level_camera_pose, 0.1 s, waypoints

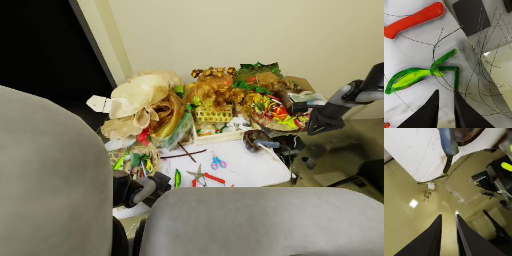R 470 360 325, -1 100 -1, 46 1 89, 16. L -99 519 148, 28 95 11, -41 23 -88, 16. Base. Camera 574, 0 72 69, 100 0 0
R618590331499600499546501589016 L475630287528595511459523412016 B500500500

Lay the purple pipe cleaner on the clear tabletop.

R617590331499600500545500589017 L471620287529595510458522412019 B500500501
